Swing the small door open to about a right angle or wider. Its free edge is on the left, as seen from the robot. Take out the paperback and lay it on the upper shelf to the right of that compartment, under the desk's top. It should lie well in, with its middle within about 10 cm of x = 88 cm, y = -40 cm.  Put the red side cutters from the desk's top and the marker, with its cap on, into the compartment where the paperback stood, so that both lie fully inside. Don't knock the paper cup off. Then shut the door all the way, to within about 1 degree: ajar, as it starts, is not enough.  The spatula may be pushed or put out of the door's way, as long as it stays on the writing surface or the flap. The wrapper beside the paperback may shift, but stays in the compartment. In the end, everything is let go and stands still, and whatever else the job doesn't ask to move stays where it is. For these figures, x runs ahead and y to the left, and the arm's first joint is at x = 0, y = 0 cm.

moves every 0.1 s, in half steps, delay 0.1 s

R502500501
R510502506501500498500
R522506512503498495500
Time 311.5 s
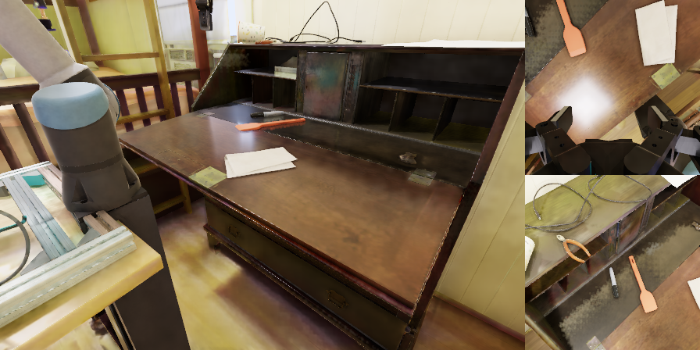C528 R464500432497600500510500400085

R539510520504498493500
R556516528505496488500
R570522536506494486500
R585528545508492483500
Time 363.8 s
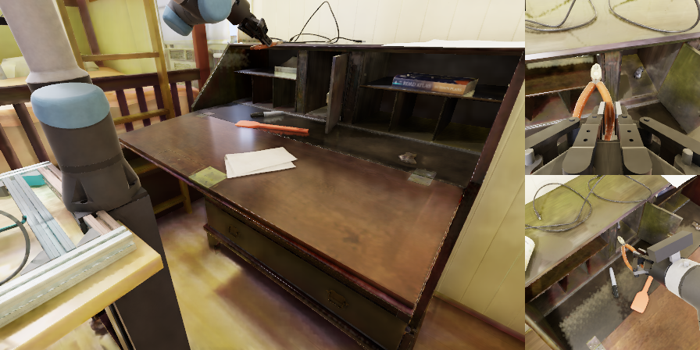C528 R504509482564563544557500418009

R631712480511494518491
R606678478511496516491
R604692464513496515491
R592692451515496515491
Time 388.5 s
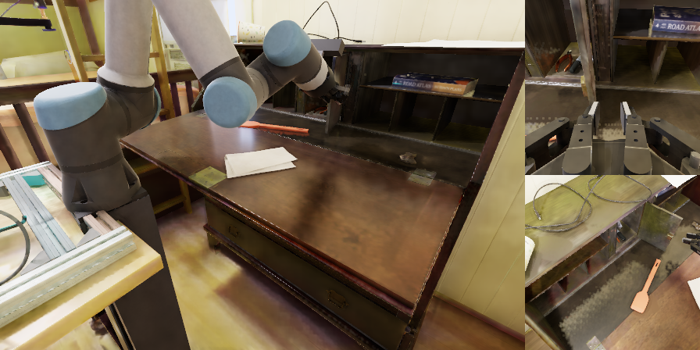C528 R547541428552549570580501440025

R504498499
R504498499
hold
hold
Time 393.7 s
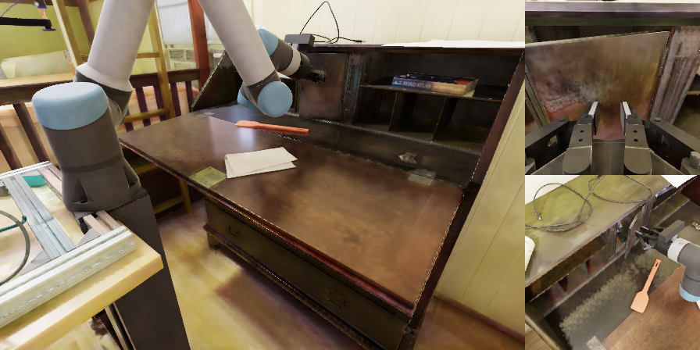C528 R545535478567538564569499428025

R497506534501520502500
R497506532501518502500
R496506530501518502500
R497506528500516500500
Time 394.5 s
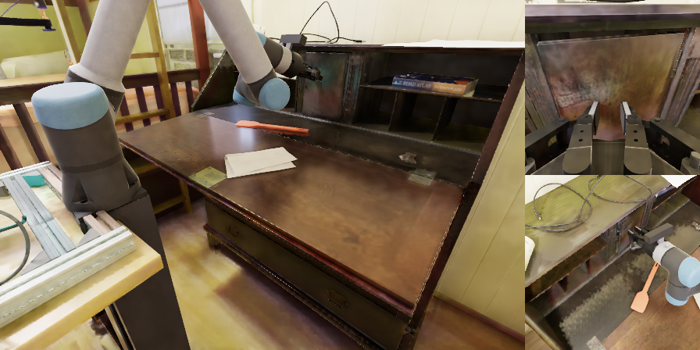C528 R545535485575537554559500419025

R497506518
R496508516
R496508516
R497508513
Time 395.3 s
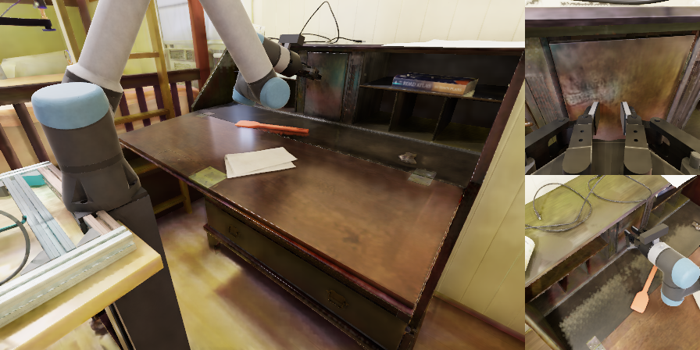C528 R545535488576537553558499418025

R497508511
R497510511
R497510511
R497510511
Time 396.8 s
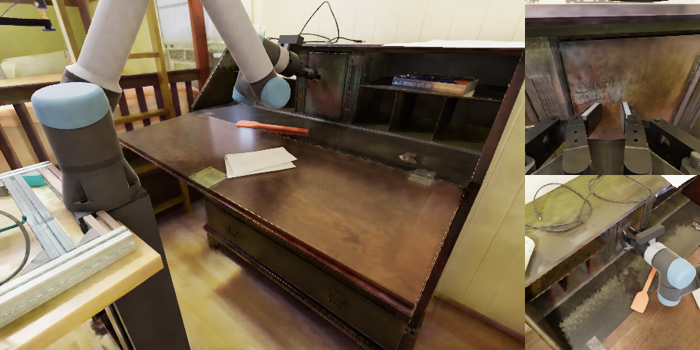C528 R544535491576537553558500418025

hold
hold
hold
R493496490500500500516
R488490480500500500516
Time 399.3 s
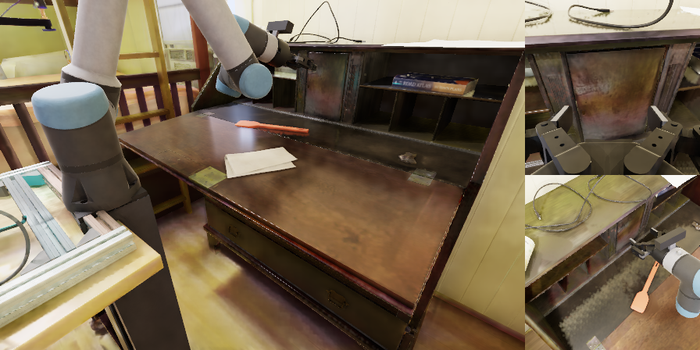C528 R535526478576538554558500419084

hold
hold
hold
hold
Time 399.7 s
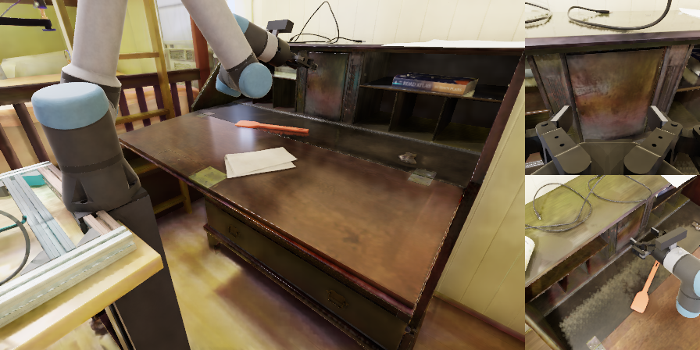C528 R535526478576538553558499418084

hold
hold
hold
hold
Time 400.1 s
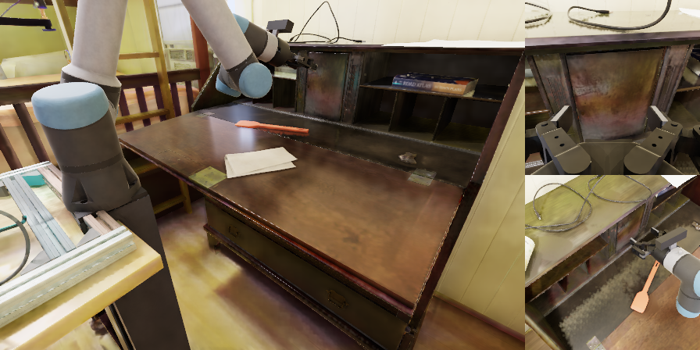C528 R535526478576538553558499418084

hold
hold
hold
hold
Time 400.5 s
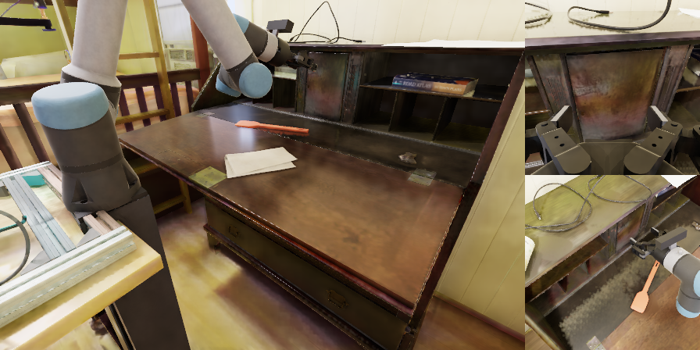C528 R535526478576537553558499418084

hold
hold
hold
hold
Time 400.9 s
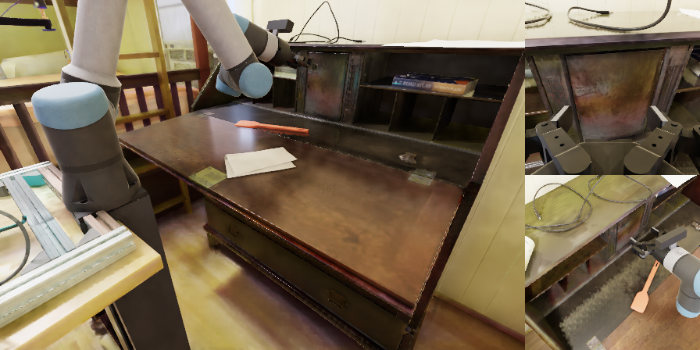C528 R535526478576537553558499418084

done
